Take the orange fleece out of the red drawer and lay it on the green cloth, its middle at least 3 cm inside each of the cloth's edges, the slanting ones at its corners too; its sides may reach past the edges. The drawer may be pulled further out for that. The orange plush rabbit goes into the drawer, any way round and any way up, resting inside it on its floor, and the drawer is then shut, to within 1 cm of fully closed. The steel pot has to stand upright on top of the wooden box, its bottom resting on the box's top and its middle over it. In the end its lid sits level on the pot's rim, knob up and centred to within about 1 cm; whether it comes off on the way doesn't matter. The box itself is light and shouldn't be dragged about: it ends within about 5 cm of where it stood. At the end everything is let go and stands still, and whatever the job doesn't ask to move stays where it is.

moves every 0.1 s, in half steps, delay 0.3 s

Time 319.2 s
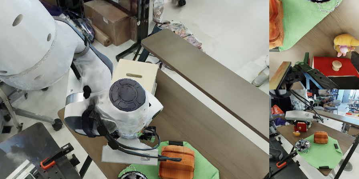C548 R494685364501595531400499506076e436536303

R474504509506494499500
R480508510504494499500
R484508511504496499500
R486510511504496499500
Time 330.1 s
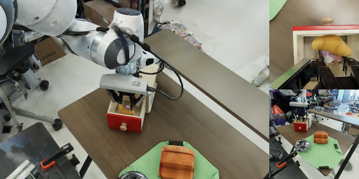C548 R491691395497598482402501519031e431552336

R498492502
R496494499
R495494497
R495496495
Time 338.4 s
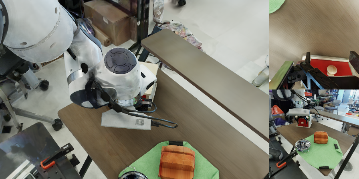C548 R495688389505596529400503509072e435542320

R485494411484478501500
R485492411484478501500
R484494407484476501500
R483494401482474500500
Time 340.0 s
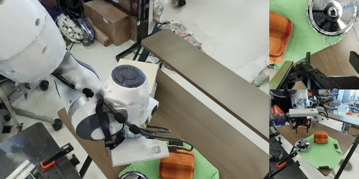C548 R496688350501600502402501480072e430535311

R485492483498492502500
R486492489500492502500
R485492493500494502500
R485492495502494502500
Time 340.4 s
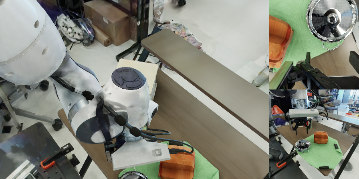C548 R496688347501600500403501478072e430535311

R485492495
R487492495
R491494496
R495496497
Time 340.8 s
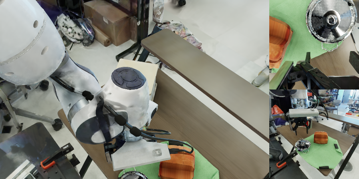C548 R495688346501600500403500476072e430535310

hold
hold
hold
R502502502
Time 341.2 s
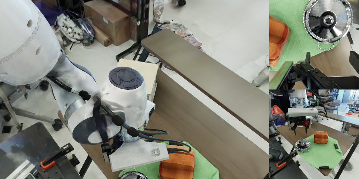C548 R494687346500600500403500474072e429534309

R504502503
R504502503
R504502503
R504502501
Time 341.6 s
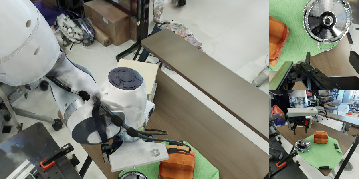C548 R493687346500600500403500474072e429534309

R504502501
R504502501
R504522503
R502538502
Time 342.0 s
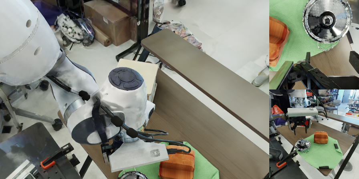C548 R493687346500600500403500475072e429534309

R504550503498502500500
R505546503
R511546506
R513542509
R512538511
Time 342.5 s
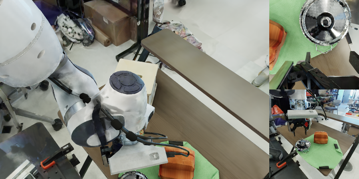C548 R492690345498600500403498475072e430535310

R513536509
R511534508
R511532508
R511532508
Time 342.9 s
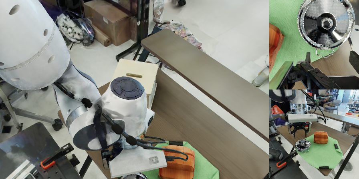C548 R492694345498600499403498476072e433537313

R511528508
R511522508
R511516508
R511512508
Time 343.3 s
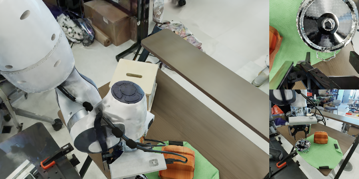C548 R493697345498600499403498476072e435539314

R509510508
R507510507
R503508505
R502506502
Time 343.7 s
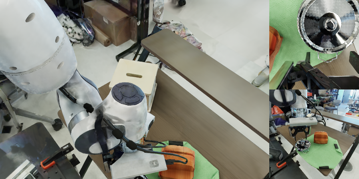C548 R493699345499600499403499476072e436540315

hold
hold
hold
hold
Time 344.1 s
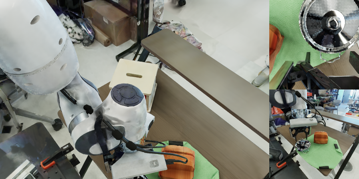C548 R494700346500600500403500475072e437541316

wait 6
R500496500502502500460
R500496500502502500460
R500496500500502500460
R500496500500500500460
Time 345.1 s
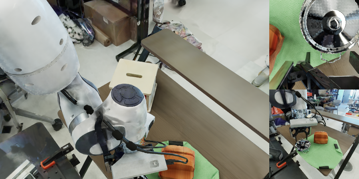C548 R494700346500600500403500476071e437541316

R500496500500500500460
R500496500500500500461
R500496500500500500463
R500496500500500500463
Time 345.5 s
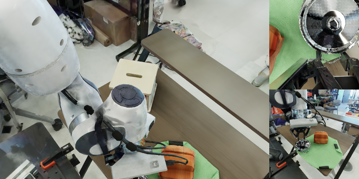C548 R494700346500600500403500476038e437541316

R500496500500500500463
hold
hold
hold
R496500497
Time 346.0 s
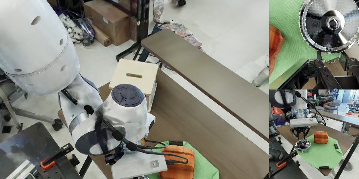C548 R494700346500600500403500476036e437541316

R496500497
R496500497
R496500497
R496500497
R496500497
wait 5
R500452502
R499404504
R501364527
R499342547
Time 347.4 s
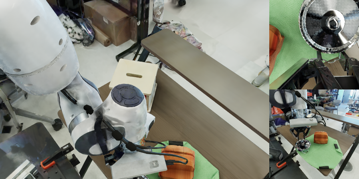C548 R494700346500600500403500477036e436540315

R493366566
R495402576
R500434582
R508468563
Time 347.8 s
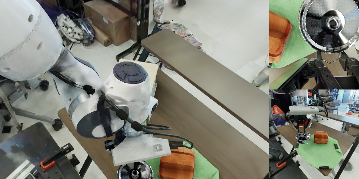C548 R494683350499600501403499476036e428533309

R513486570
R517496579
R518500595
R520506584
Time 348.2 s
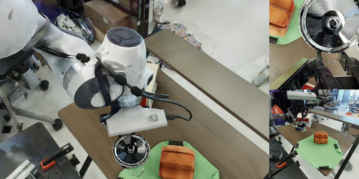C548 R492671360499600502403499476036e421529305

R521512588495500497490
R522514592495500497490
R523512602495500497490
R521514588
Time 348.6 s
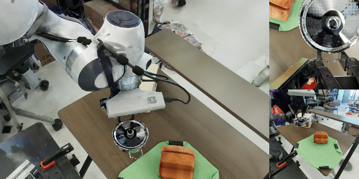C548 R491668371499600502403500476036e421530308

R521514592
R522516594494502499490
R522514604
R521516590
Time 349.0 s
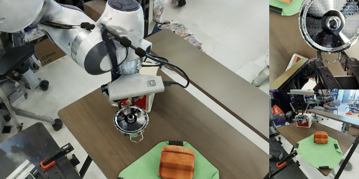C548 R491666383499600502403500475036e423533314

R520518594
R519518598
R520516606
R519518591
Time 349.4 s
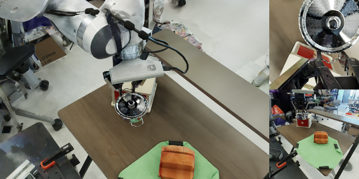C548 R492665395499600502403499475036e424537319

R518520595
R519522600
R519520608
R518522593
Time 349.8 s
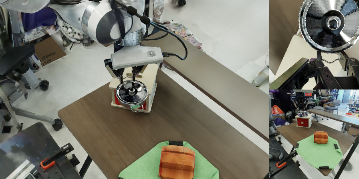C548 R492664407499600502403499475036e426541325

R517526597
R517530597
R519532600
R518532595
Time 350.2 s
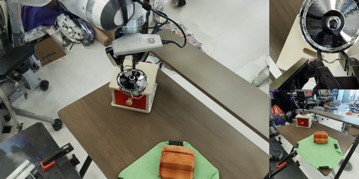C548 R492663418499600501403499475036e428546331

R519542581
R517548567
R518552554
R516550544
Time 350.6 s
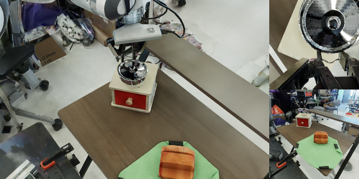C548 R492663430498600501403499475036e429552337

R515546540
R513542535
R512540533
R510540533
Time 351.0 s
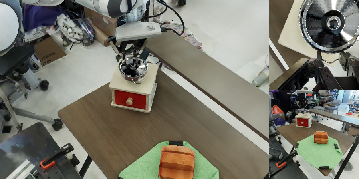C548 R493666435498600501403499475036e431558341

R508540530
R509538526
R508534520
R509532516
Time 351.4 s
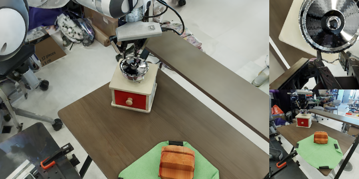C548 R493668438499600501403499475036e431561343

R507528514
R507528514
R508528512
R508526512
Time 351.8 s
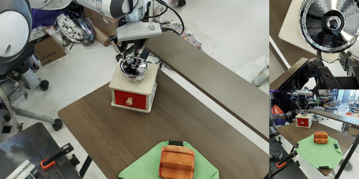C548 R494669439499600501403499475036e432563344

R506520509
R505510505
R504500503
R502494500
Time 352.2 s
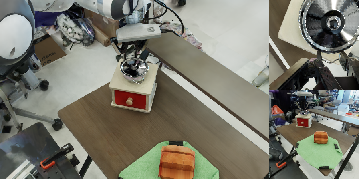C548 R494672441499600500403499476036e432566346

R500492498
R499494496
R497498495
R495498495
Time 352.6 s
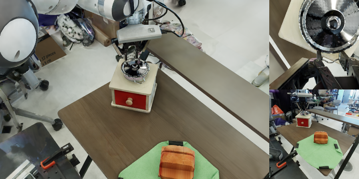C548 R495673442500600500403500476036e433568346

R495498495
R497498495
R497498495
R497498495
R497504495
R497508495
R497508495
R498506498
R500504498
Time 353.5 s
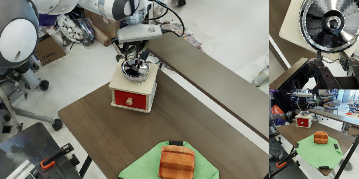C548 R495673442500600500403500476036e433568346

hold
hold
R500502500502500498540
R500502500502500498540
R500502500502500498540
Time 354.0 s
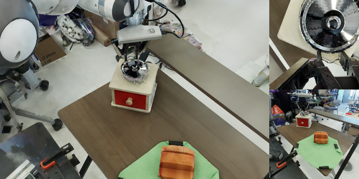C548 R494673441499600499403499476036e433568346

R502502502502500498540
R502502502502500498534
R500500502500500498525
R500500500500498500515
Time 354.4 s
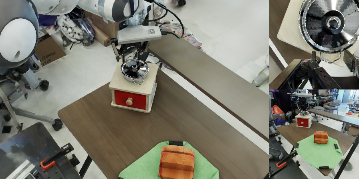C548 R494674441499600499403499476058e433567346

R500500500500500500506
hold
hold
hold
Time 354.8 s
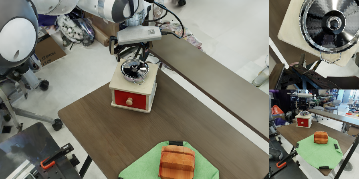C548 R495674441500600500403500476088e433567346

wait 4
R495466503
R493432503
R486408479
R480398449
R475400422
R472408403
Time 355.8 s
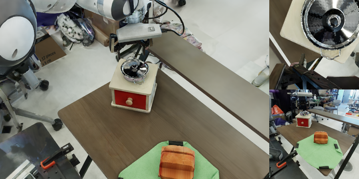C548 R495670442501600501403501476088e432565345

R478438416493498503500
R484464438495498503500
R490488459
R494502476
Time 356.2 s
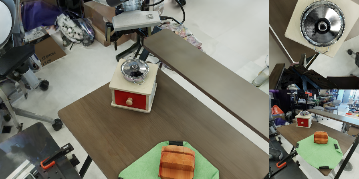C548 R493655436501600502403502476088e429554339

R499506485
R504504493
R505500495
R507496497
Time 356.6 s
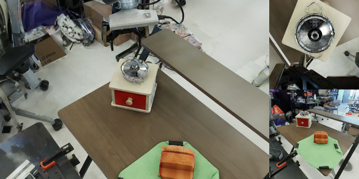C548 R490652430500600501403500476088e427548334

R504496499
R502496500
hold
hold
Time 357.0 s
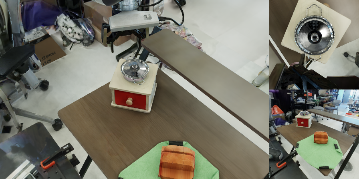C548 R491653429500600500403500476088e427548334

hold
hold
hold
hold
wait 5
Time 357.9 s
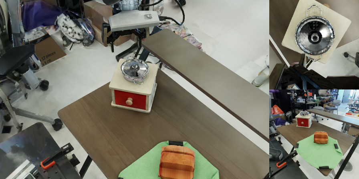C548 R491652429500600500403500475088e427548334

hold
hold
hold
hold
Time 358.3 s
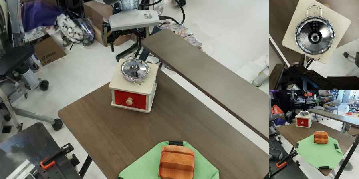C548 R491652429500600500403500475088e427548334

hold
hold
hold
hold
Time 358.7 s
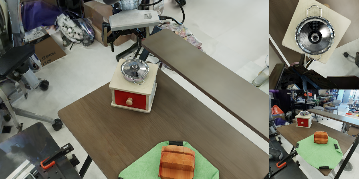C548 R491652429500600500403500475088e427548334

done
